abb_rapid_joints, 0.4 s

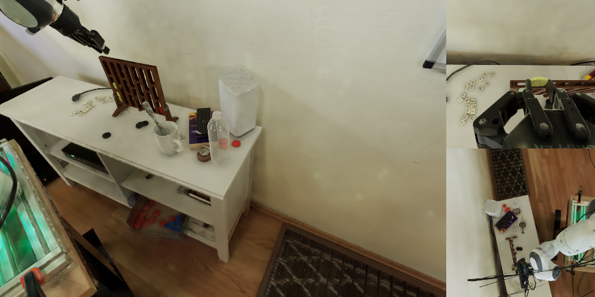R joints -22 12 51 -140 -103 162 -74, 462 300 281, 57 13 -81, 30 -95 5, 30. Camera 182 -577 570, 50 52 -70, 69 -72 -4
MoveAbsJ [-21.8,11.9,51.4,-140.3,-102.7,162.3,-74.0], vmax, fine, tool0;
g_MoveTo 30.4;

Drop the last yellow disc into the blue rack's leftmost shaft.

MoveAbsJ [-20.9,14.7,51.4,-138.2,-102.1,163.7,-75.0], vmax, fine, tool0;
g_MoveTo 0.2;
